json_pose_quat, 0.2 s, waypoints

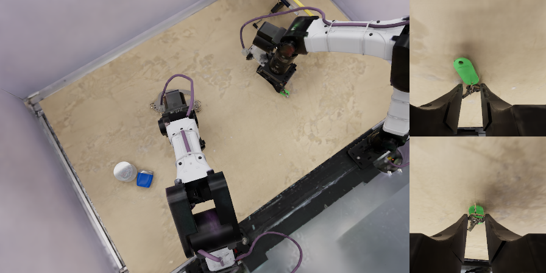R 331 -165 21, 2 0 -100, 34 -94 1, 25. L 300 204 18, 0 0 -100, -5 -100 0, 26. Camera 159 252 809, 20 -14 -97, -55 -83 0
{"right": {"position": [0.331, -0.165, 0.021], "rotation": [0.001, 0.985, 0.173, 0.009], "gripper": 0.025}, "left": {"position": [0.300, 0.204, 0.018], "rotation": [0.001, 1.000, -0.027, 0.002], "gripper": 0.026}}

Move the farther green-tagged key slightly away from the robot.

{"right": {"position": [0.331, -0.165, 0.022], "rotation": [0.002, 0.985, 0.173, 0.008], "gripper": 0.000}, "left": {"position": [0.300, 0.204, 0.020], "rotation": [0.001, 1.000, -0.027, 0.004]}}
